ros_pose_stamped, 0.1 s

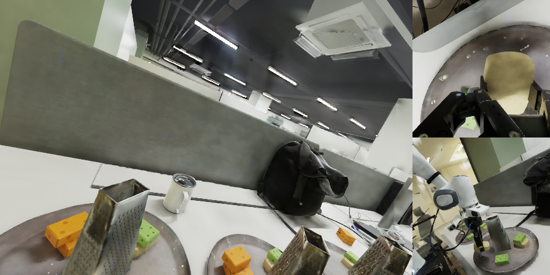R 334 -265 84, -9 6 -99, 51 86 1, 50. Camera 312 513 346, 88 -45 -16, -37 -86 36
pose: {position: {x: 0.3344, y: -0.2653, z: 0.0841}, orientation: {x: -0.266, y: -0.962, z: -0.018, w: 0.052}}
gripper: {position: 0.0502}

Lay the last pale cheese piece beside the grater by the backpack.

pose: {position: {x: 0.3407, y: -0.2254, z: 0.0771}, orientation: {x: -0.349, y: -0.937, z: -0.010, w: 0.028}}
gripper: {position: 0.0101}
